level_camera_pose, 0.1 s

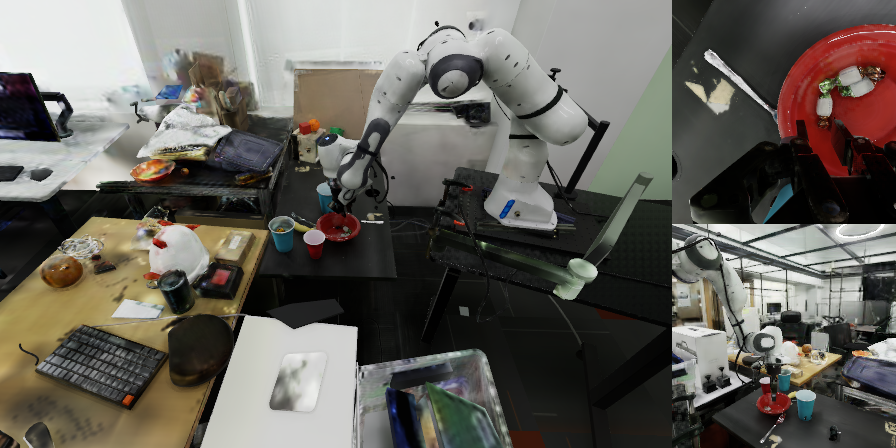R 43 829 1055, 21 97 13, -75 24 -62, 23. Camera 926, 0 64 76, 100 0 0
R511707514521597513425524438023

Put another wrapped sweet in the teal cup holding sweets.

R509709515519597516424525441023
